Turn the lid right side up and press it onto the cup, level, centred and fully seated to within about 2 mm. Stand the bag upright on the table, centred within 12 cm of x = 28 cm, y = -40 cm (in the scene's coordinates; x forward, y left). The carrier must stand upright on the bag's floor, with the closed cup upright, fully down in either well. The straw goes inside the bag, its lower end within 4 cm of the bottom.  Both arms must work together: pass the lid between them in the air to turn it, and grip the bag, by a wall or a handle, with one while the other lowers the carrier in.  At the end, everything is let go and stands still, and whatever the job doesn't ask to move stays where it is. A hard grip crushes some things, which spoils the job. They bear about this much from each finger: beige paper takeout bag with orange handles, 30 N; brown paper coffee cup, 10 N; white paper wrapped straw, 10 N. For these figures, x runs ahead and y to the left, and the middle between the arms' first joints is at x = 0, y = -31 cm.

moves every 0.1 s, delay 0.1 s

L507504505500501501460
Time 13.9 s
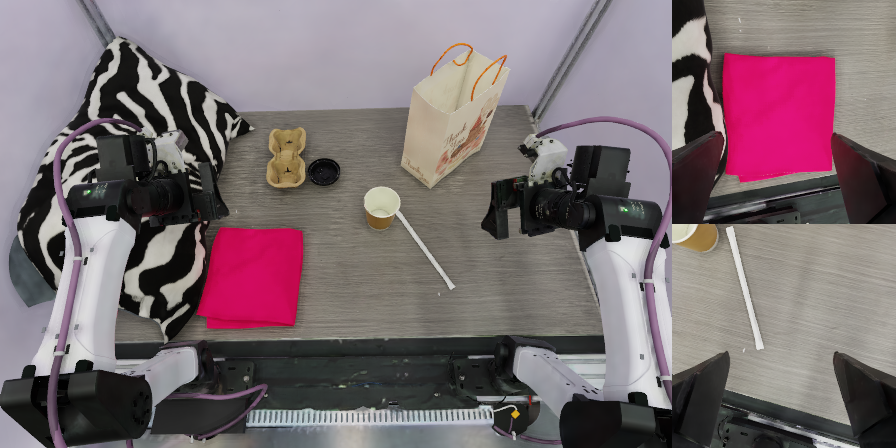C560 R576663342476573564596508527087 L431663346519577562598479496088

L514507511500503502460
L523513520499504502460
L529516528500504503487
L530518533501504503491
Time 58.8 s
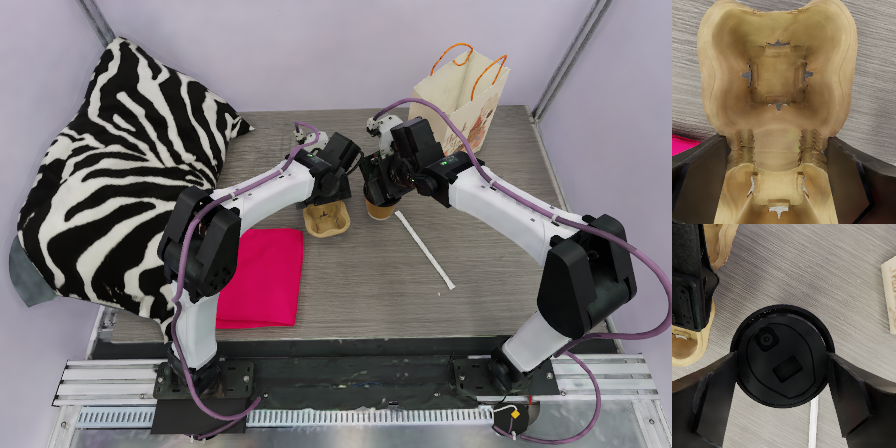C560 R521679375463570561585499552072 L484700377483579559597502525074

R519481501 L510533496
R512483498 L509528499
R507484497503499501500 L508521501503499498500
R505486498503499501500 L508511503503500498500
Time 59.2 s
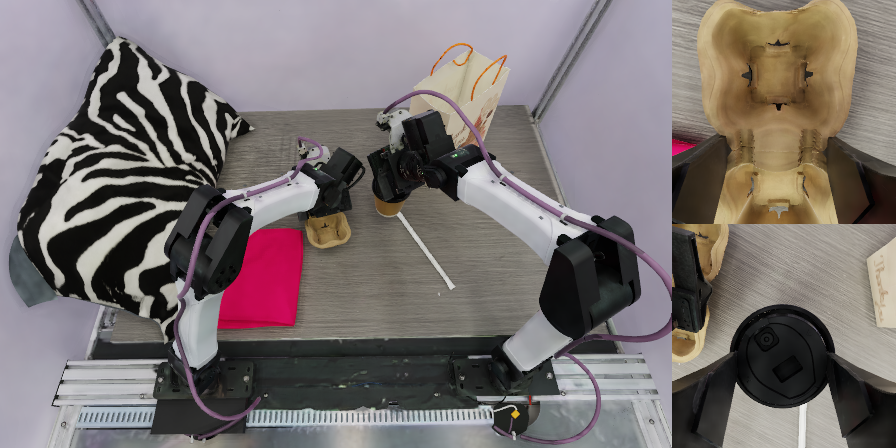C560 R525677376464571561586499551072 L484709375482580557596503526074

R505488498503499501500 L508505503503500498500
R505489498 L507503502502500499514
R506488498 L506504500502500499514
R505490498 L505504500501500500511
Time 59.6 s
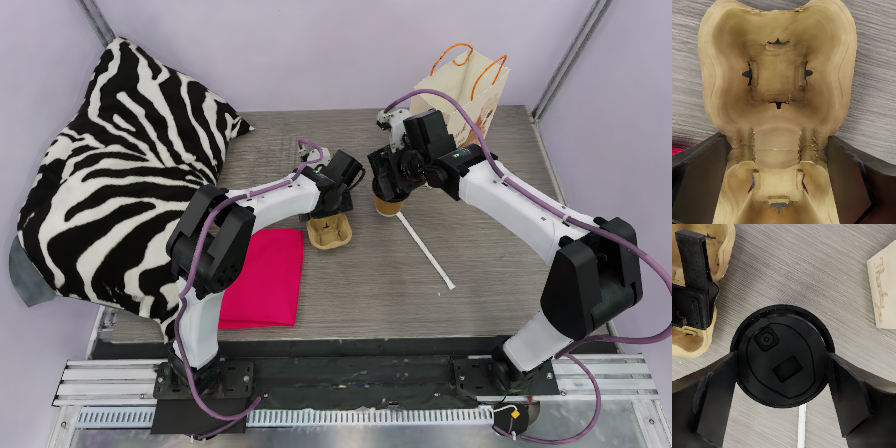C560 R526676376463570561585499552072 L485710376483579558596502526081

R504495498 L505504500
R502501499 L504504499
R501506499 L503502499
R501507499 L501494501
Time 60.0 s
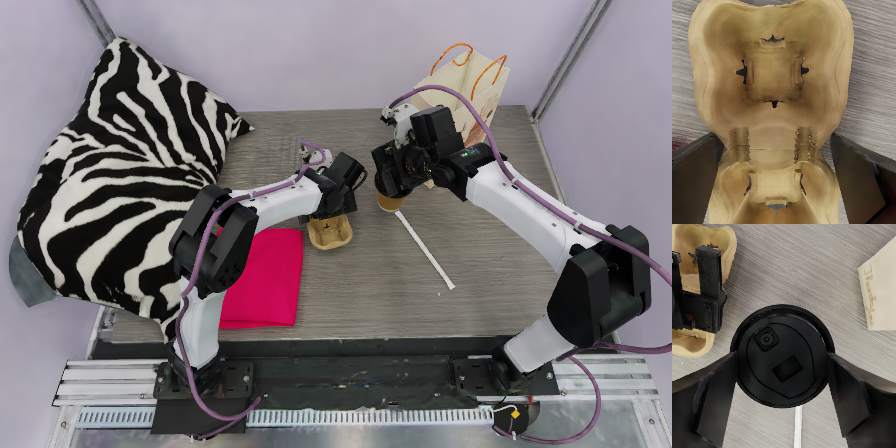C560 R527672376462567564585498552072 L486711376483579558597502526087

R500507499 L500487501
R500507499 L499473501
R500507499 L499459500
R500506499 L498446495502504499500
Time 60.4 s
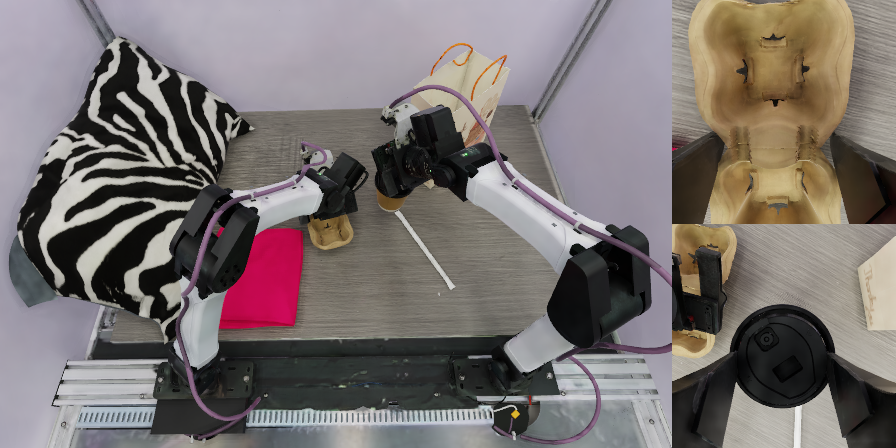C560 R527672376462567563585498552072 L486710375482580558596502526087

R500506499 L496438489504507498500
R500505500 L494443486504508499500
R500504500 L492447478504512499500
R500503500 L490458470502516501500
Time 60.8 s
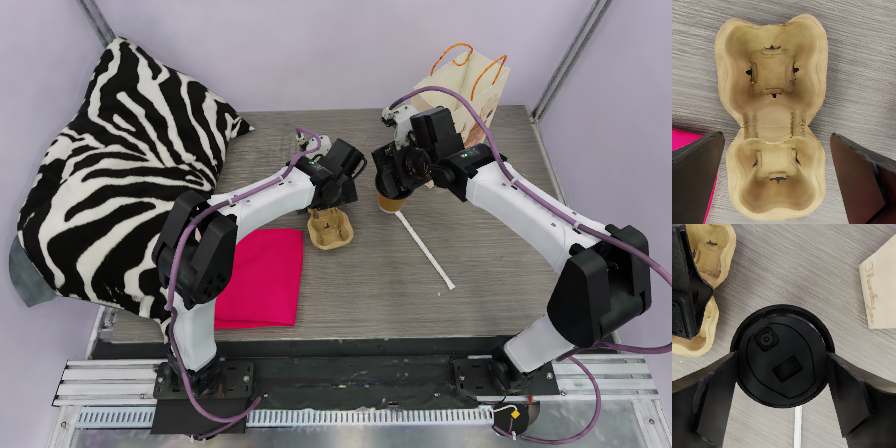C560 R527673375463568563585498552072 L486696375486577563597498524087

R499502500 L488466465501518502500
R499502500 L491461466502521500500
L494456468504522499500
L495457469504522498500
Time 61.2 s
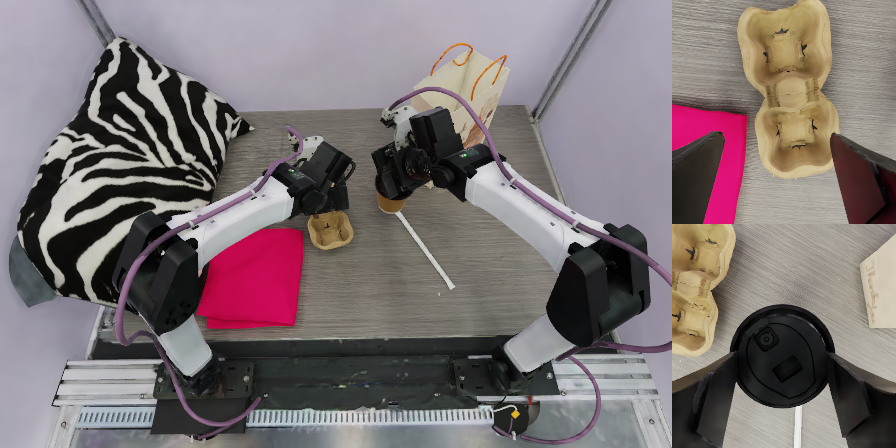C560 R527674375463569563585498552072 L482687365493575566599499511087

R496497500 L496458468505523498500
R492493499500499500500 L496460467504523499500
R489491499 L496464467504523500500
R480482498501497500500 L496464466504524500500
